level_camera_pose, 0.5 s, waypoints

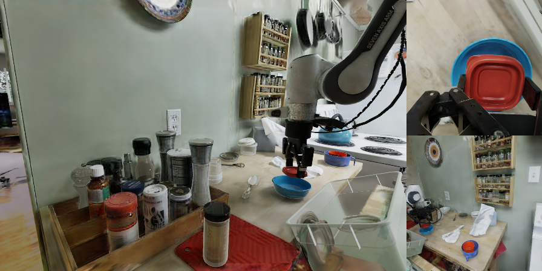R 295 230 596, 2 100 1, 5 1 -100, 69. Camera 307, 0 19 98, 100 -1 0
R574558399502600501505501400069

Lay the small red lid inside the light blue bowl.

R571558398500600500504500400029
